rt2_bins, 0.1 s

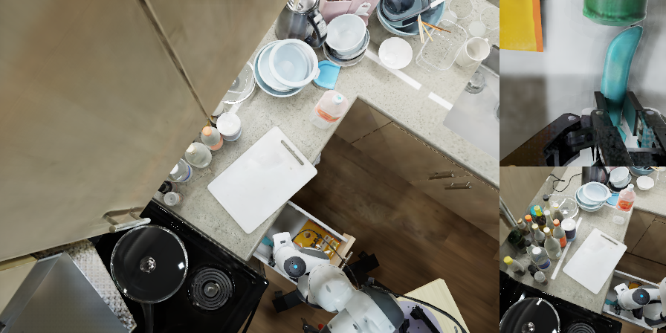R 463 170 -117, 9 8 -99, -51 86 2, 21. Camera 702 173 1436, 7 -3 -100, -44 -90 0

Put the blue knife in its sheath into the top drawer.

0 128 128 129 128 128 128 151
